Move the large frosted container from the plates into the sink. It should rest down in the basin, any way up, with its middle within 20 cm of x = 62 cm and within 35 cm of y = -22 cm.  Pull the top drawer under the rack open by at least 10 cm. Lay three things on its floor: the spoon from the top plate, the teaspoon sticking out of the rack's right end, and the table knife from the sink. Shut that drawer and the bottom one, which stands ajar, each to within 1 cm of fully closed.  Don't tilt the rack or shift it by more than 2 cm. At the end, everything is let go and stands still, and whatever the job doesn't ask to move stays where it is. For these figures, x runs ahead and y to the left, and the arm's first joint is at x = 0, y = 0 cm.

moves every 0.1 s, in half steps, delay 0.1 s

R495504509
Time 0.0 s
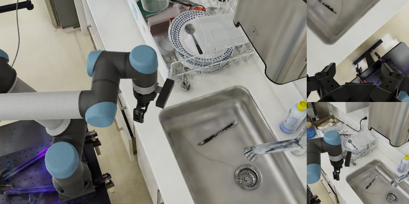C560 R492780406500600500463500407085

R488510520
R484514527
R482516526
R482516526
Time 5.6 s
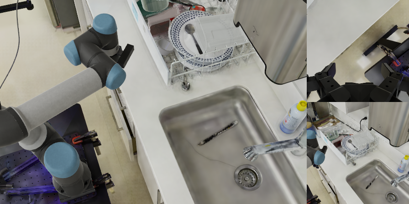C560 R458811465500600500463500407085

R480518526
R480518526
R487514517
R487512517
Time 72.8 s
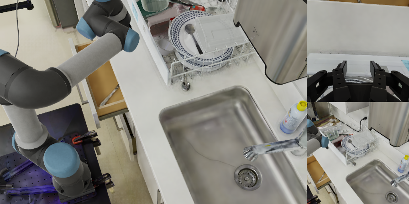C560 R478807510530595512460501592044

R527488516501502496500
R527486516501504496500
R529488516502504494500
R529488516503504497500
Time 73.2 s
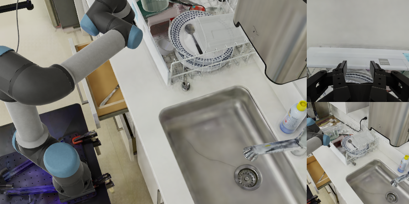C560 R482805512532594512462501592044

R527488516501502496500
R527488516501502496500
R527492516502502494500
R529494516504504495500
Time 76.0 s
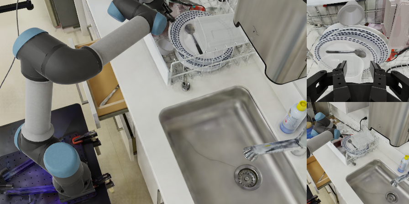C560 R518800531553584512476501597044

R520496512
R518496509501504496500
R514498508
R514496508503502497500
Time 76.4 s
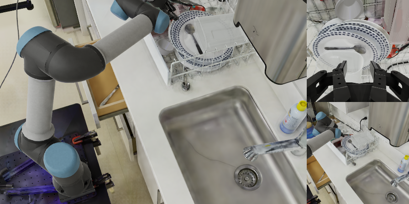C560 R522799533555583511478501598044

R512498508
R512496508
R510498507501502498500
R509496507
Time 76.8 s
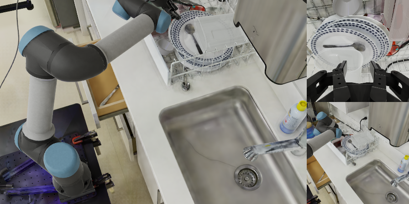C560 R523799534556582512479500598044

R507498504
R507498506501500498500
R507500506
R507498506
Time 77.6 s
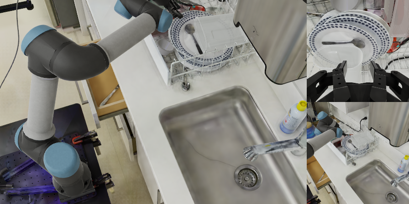C560 R526799535558581512479500598044

R505498504
R503500503
R503498505
R503498505
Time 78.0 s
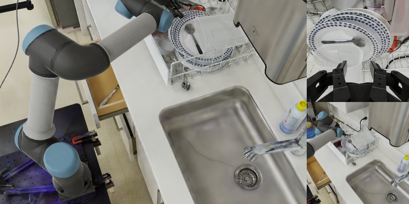C560 R527799536558580511480501598044

R505498505
R503498503
hold
hold
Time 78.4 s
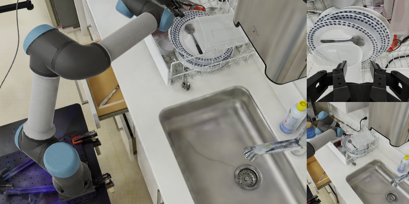C560 R528799536559580511480501598044

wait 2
R505510504
R511520505
R517528507
R515524506501498498500
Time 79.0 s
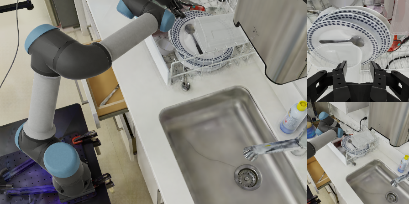C560 R529801537558580511480501598044

R515526506
R515526506
R517530507
R517530507
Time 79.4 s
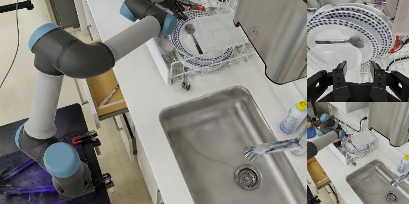C560 R532806538559580512480501598044

R517530507
R517530507502498501500
R511520505
R513518506
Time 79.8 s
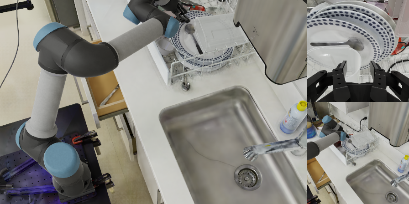C560 R535811539559580513479500598044

R513520504
R517524505
R515520504
R513518506
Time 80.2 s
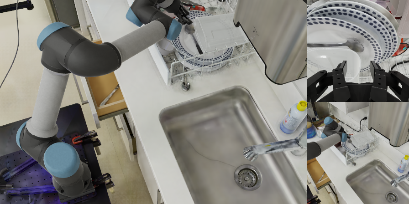C560 R537814540559580513479500598044

R513516506500498500500
R511514505
R512510503
R512508503
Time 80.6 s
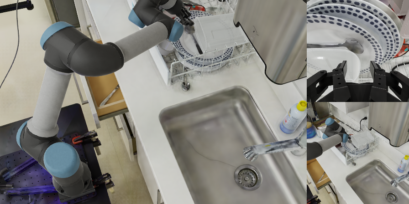C560 R539817541558580513478500598044

R512506503
R512506503
R510506503
R510504503
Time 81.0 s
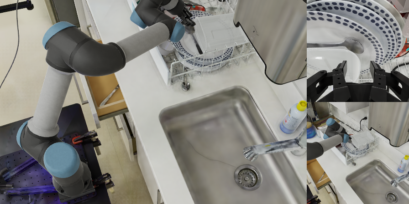C560 R541818541558580513478500598044

R507504504
R508504502
R506504502
R506504502
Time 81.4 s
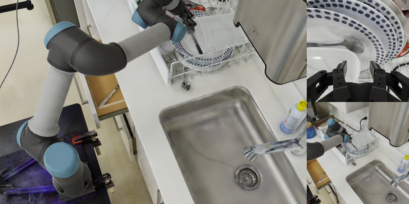C560 R542818542558580513478500598044

R505502504
R506504502
R506502502
R504504501
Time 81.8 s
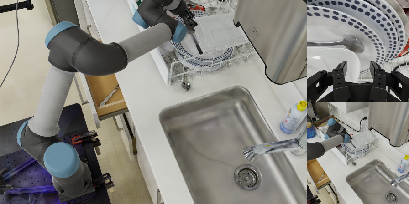C560 R543819542558580513478500598044

R504504501
R504504501
R506504502
R506504502
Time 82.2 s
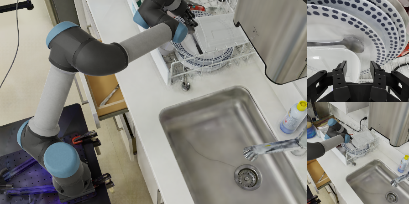C560 R544819542558580513478500598044

R506504502
R504502501
hold
hold
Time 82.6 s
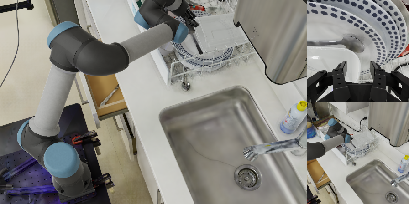C560 R544820542558580513478500598044

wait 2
R502500501500500500460
R500500500500500500460
R500500500500500500460
R500502500500500500474
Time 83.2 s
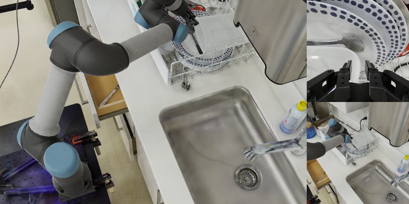C560 R545820542558580513478500598010

R500500500500500500490
R500500500500500500494
R500500500500500500494
R500500500500500500494
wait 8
R494474498
R490448497
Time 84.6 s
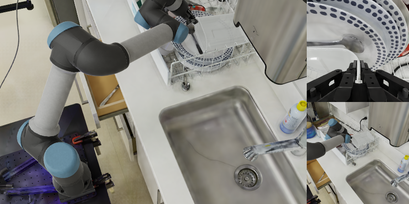C560 R544820542558580513478500598006

R481430493
R475430491501496498494
R456416479501492498494
R439400473501490498494
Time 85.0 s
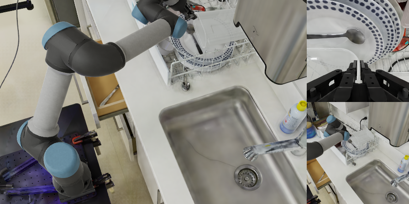C560 R541808540558580514476500597006

R436404468500490500494
R446420470500492500494
R462442465500494500494
R468448460500494500494
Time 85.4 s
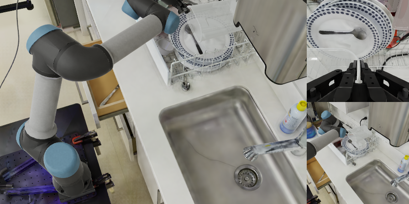C560 R533795535557580517472500596006

R480464461
R487474465
R495484467
R496484468
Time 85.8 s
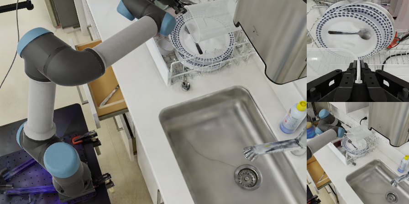C560 R529789529557580518470500595006

R500486469
R503490468
R503492466
R503492466
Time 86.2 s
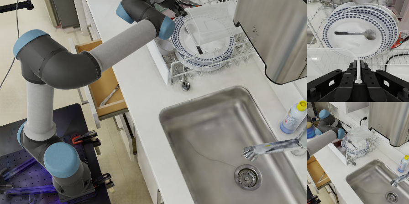C560 R530788522557580518470500595006

R503490466
R503492476
R505494476
R505496474
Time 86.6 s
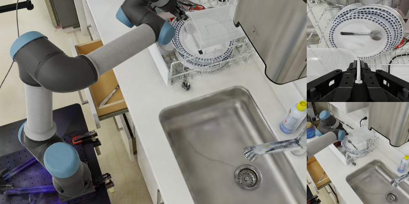C560 R530787518557580518470500595006

R505496466
R505494466
R507494467500502500494
R508494465
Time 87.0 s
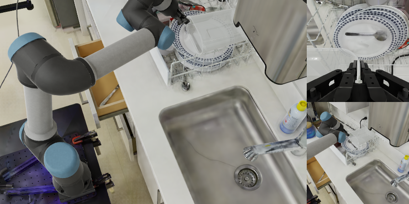C560 R532787512557580518470500595006

R508496465
R505496468
R505496468
R505496468
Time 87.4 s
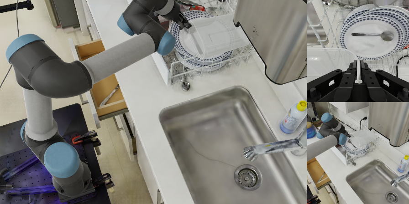C560 R533787506557581517470501596006

R508496465
R507496467
R507496467502502501494
R505496466
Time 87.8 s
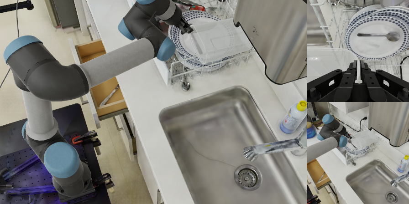C560 R534788501557581517471500596006

R505496466
R505496468
R507496469
R507496467
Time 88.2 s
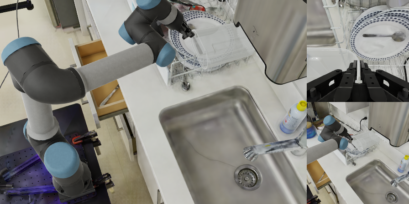C560 R536788495556581517471500596006

R507496467
R505496466
R505496466500502500494
R506496464
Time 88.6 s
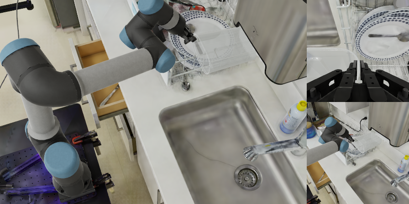C560 R537788489556581517471500596006

R507496467
R507496469
R505498468
R505498468
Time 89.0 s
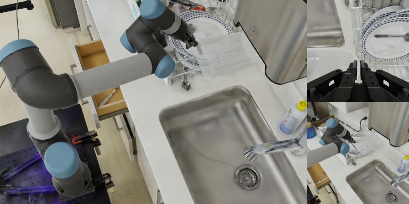C560 R539788483556581516472500596006

R505498466
R507496467
R507496467500502500494
R507496467
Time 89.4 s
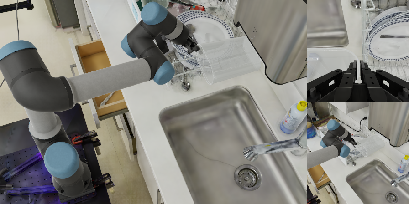C560 R540788478556581516472500596006

R505496466
R505498468
R505498468
R505498468
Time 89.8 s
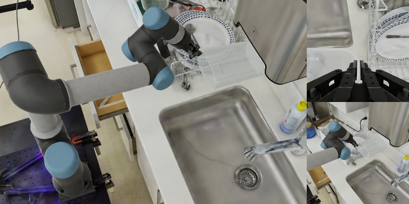C560 R541788472556581516473500596006

R505496466
R507496467
R507498467500502500494
R507498467
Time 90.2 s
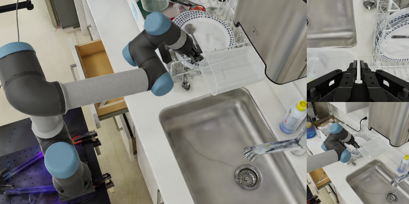C560 R543788466556581516473500596006

R505498466
R505498468
R504500470
R504502470
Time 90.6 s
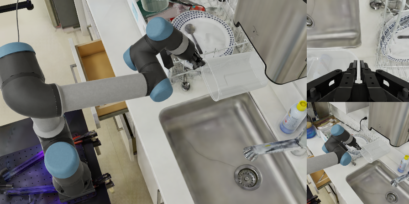C560 R544788461556582515474500597006

R505504466
R507504467
R507504467500502500494
R506502471
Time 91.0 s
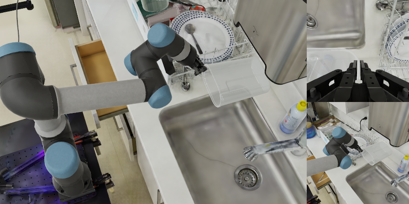C560 R545789456556582515474500597006

R504506470
R506510472
R506514471
R506514472
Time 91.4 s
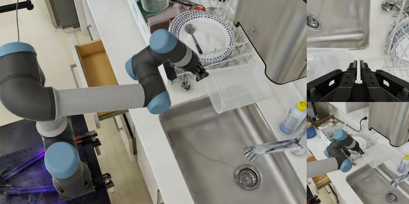C560 R547791450556582515475500597006

R503512474
R504516478500502500494
R504518478
R504522478
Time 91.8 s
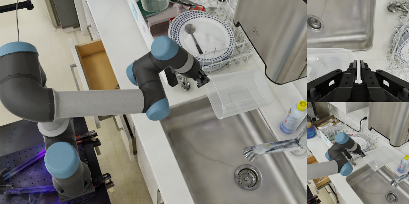C560 R548794446556582514476500597006

R504524478
R503522482
R504524485
R504526487
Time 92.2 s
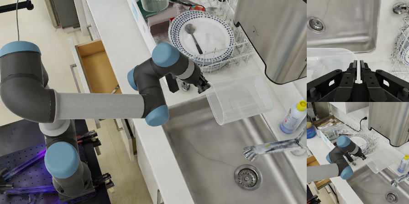C560 R548798442556582514476500597006

R504532487499502502494
R501532488
R502532486
R503526488
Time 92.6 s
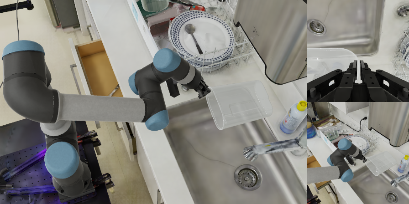C560 R549804440555582513476500597006

R502528492
R502530494
R502534494
R502534494
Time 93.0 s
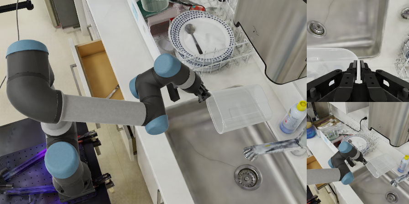C560 R550809439555582513477500597006

R502534494
R500534494
R502534494
R501532496
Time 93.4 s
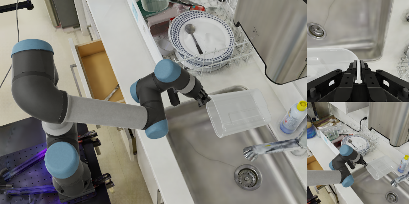C560 R550814438555582513477500597006

R501534496
R502534494
R502534494499502502494
R502534494
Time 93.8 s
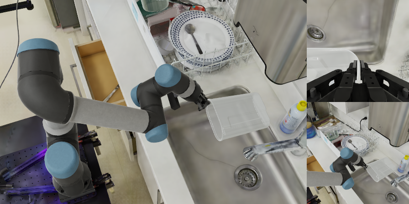C560 R550819437555582513477500597006

R499534496
R499536496
R501534496
R501532496
